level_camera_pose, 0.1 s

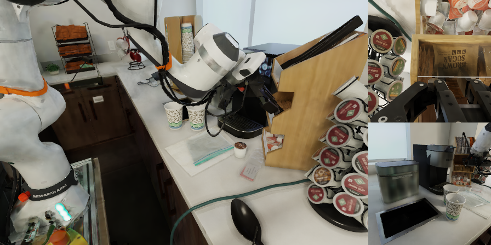R 280 290 540, 68 71 -19, 26 1 96, 24. Camera 468, -4 49 87, 100 7 0
R570572385568571481526501596024

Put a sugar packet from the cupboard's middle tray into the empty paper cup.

R571573386568571482525500597024
